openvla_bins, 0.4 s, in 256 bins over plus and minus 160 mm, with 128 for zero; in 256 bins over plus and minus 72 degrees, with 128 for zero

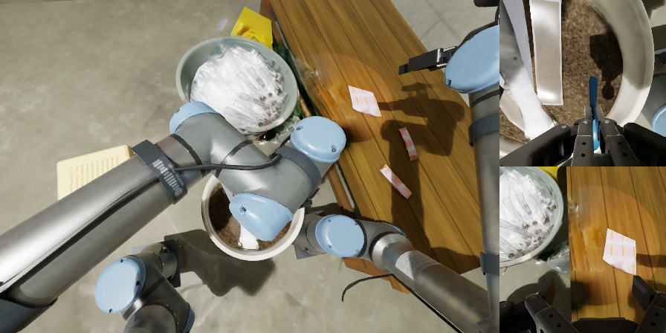R 433 -256 476, -15 -19 97, 98 -16 12, 88. L 92 124 524, -3 54 84, 100 2 2, 6. Camera 972, 8 -33 -94

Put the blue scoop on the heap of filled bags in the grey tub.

128 128 128 128 128 128 255 114 107 138 130 130 130 0
